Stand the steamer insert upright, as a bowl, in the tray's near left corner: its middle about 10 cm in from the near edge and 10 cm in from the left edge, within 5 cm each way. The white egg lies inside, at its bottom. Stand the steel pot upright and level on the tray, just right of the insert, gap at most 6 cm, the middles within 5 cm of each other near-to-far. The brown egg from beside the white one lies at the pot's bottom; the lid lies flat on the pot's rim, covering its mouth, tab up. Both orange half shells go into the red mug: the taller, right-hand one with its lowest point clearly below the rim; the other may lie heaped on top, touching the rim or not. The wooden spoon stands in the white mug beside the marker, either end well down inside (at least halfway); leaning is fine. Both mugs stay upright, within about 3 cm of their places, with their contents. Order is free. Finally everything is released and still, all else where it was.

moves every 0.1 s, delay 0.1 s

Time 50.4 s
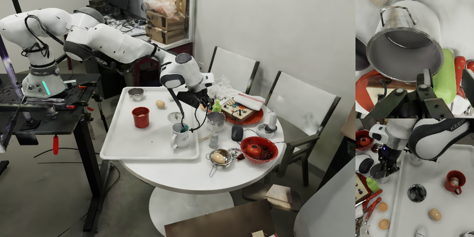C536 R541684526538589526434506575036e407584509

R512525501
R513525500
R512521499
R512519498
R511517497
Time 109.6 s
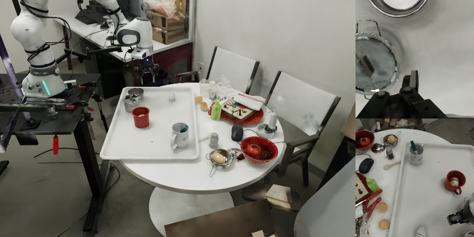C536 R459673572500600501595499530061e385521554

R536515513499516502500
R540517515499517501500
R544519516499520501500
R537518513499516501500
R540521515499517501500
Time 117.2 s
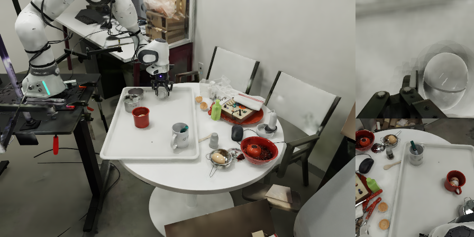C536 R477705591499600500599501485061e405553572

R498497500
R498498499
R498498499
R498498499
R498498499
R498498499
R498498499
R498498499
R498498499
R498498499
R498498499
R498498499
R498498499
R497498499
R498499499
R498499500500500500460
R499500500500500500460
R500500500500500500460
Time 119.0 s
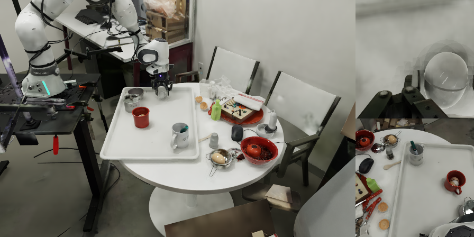C536 R477705591499600500599501485053e405552571

R500500500500500500460
R500500500500500500460
R500501500500500500460
R501500500500500500460
R501500500
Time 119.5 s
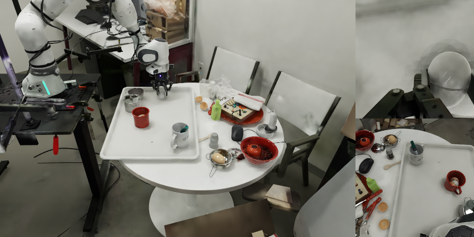C536 R477704591499600500599501485041e404551571

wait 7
R501492500
R501483500
R494473500500498500490
R486466499500495500490
R467463497500489500490
R451462495499485500490
R442467496500483500490
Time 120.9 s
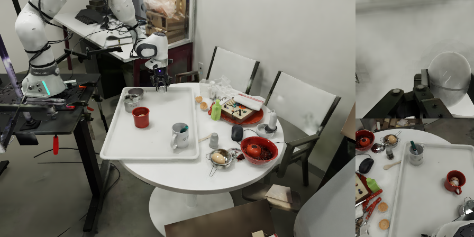C536 R474696591499600500600501491041e401544570

R441471497500483499490
R445476498501483499490
R448481498501484498490
R453485498501486498490
R459488498501487497490
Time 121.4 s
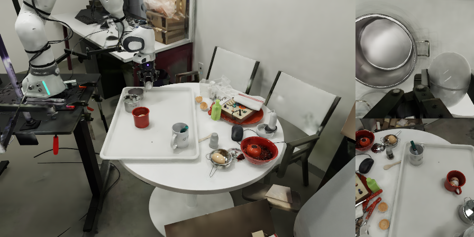C536 R455687589497600499599503511041e392531567

R466490499501489497490
R477492501501492497490
R483497502501494497490
R487501503502495497490
R489504504502495497490
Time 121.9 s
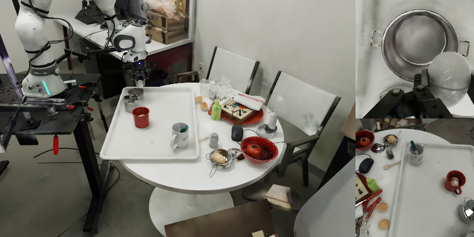C536 R444685588497600498598503521041e387526566

R490505504501496497490
R492505504501496497490
R493505504501497498490
R493506504501497498490
R494506504501497497490
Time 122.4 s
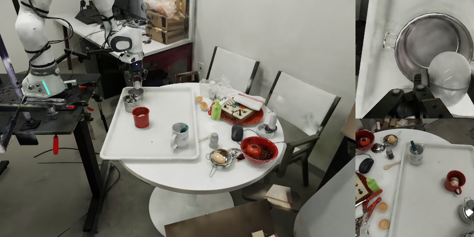C536 R440687588497600498597504525041e386525566

R497505504501497497490
R499504504501498497490
R501503504501498497490
R503502504501498497490
R503502504501499497490
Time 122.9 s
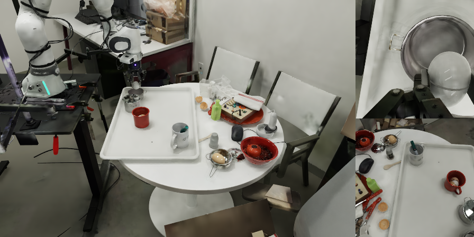C536 R438687588497600498596503526041e386525566

R503502503501499497490
R501503502
R501503501
R501503500
R502503499
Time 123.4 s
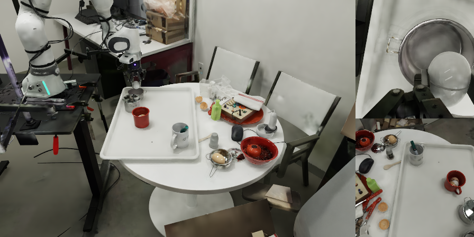C536 R438687589499600499596501527041e386525567

R502502499
R502502499
hold
hold
hold
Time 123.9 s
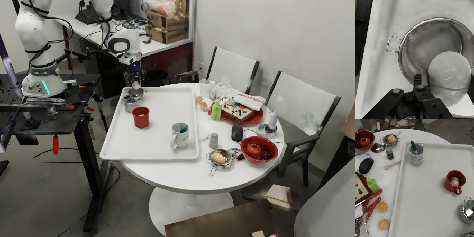C536 R439688589500600499596500528041e387527568

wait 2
R497508503
R493516505
R492522505
R493526504
R496520503
R500518502
R502516502
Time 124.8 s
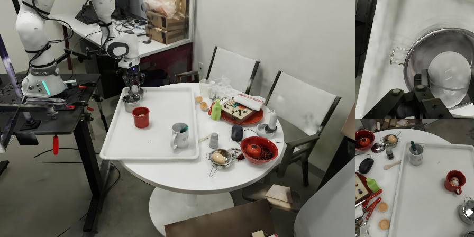C536 R436695590500600499596501529041e390531570

R502514502
R501511502
R501510502
R501509502
R501509501
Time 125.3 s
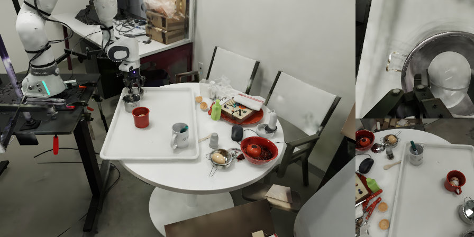C536 R436700590500600499596501529041e393535572

R501510501
R501510501
R501507502
R501505502
R500502502
